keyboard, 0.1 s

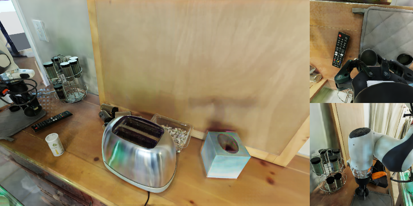R -592 501 596, 14 99 -5, -95 14 27, 62. Camera 536, 3 57 82, 100 -5 0

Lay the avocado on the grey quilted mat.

> z15
